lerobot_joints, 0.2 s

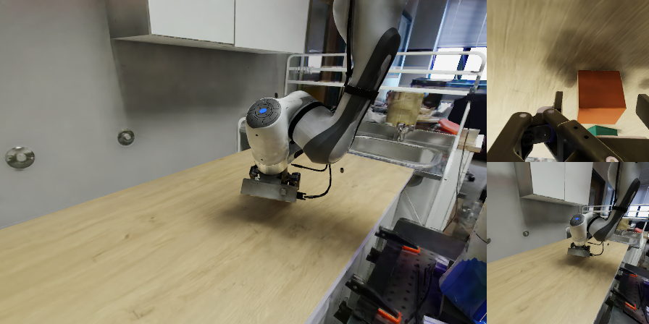R joints 25 15 -15 -140 -66 142 136, 495 -9 24, 25 -57 -78, 92 40 0, 76. Camera 123 564 374, 62 -69 -36, -74 -67 2
{"j1.pos": 25.2, "j2.pos": 14.9, "j3.pos": -14.7, "j4.pos": -139.9, "j5.pos": -66.1, "j6.pos": 142.4, "j7.pos": 136.0, "grip.pos": 86}

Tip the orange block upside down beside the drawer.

{"j1.pos": 14.7, "j2.pos": 9.3, "j3.pos": -11.9, "j4.pos": -142.5, "j5.pos": -37.9, "j6.pos": 152.7, "j7.pos": 102.8, "grip.pos": 100}
